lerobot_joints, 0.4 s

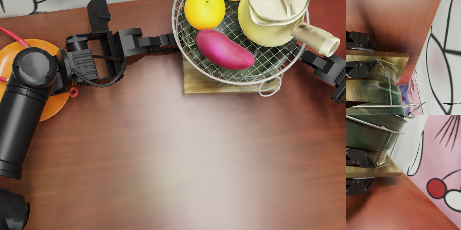R joints 11 -42 -9 -100 -102 40 -4, 494 -282 52, 70 55 -45, -7 -58 -81, 22. L joints -46 21 -43 -61 110 57 13, 525 -68 49, 14 -83 -53, -4 -54 84, 23. Camera 206 3 920, 18 -3 -98, -15 -99 0
{"right_j1.pos": 11.0, "right_j2.pos": -42.4, "right_j3.pos": -9.4, "right_j4.pos": -99.7, "right_j5.pos": -101.7, "right_j6.pos": 40.3, "right_j7.pos": -3.6, "right_grip.pos": 21, "left_j1.pos": -45.9, "left_j2.pos": 20.7, "left_j3.pos": -42.8, "left_j4.pos": -60.8, "left_j5.pos": 109.6, "left_j6.pos": 57.3, "left_j7.pos": 12.8, "left_grip.pos": 21}

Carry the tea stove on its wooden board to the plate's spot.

{"right_j1.pos": 10.9, "right_j2.pos": -42.4, "right_j3.pos": -9.9, "right_j4.pos": -100.0, "right_j5.pos": -102.0, "right_j6.pos": 40.0, "right_j7.pos": -3.4, "right_grip.pos": 0, "left_j1.pos": -46.1, "left_j2.pos": 20.6, "left_j3.pos": -42.5, "left_j4.pos": -60.9, "left_j5.pos": 110.0, "left_j6.pos": 57.4, "left_j7.pos": 12.5, "left_grip.pos": 0}
